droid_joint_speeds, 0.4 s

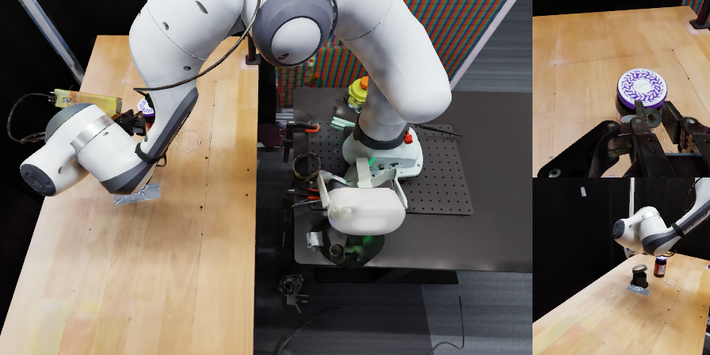R joints 12 42 12 -86 -54 89 -42, 623 20 173, -10 -84 -54, -99 11 1, 19. Camera 248 536 884, 3 -45 -89, -100 -8 0

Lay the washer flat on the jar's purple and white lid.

[-0.08, -0.05, -0.01, -0.13, -0.04, 0.10, 0.01, 1.00]
